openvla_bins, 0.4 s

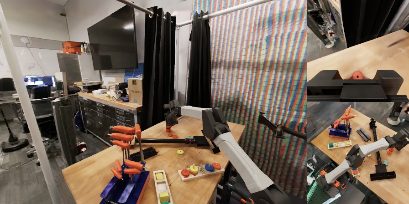R 121 190 967, -28 41 87, 93 -12 35, 31. Camera 470, -2 -97 -24

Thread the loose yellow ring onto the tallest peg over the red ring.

127 126 127 128 126 128 192
